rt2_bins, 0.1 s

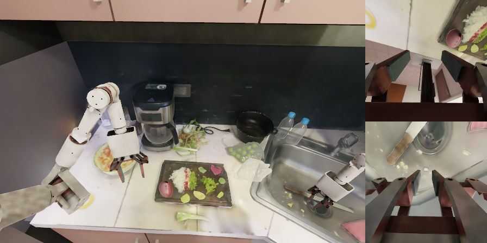R 436 -601 97, -1 0 -100, -91 -41 1, 24. L 421 181 326, -25 -8 -97, 28 -96 0, 63. Base. Camera 112 1 843, 77 0 -64, 1 -100 0

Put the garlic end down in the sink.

0 128 128 144 128 128 128 177 128 128 128 128 128 128 48 128 128 128
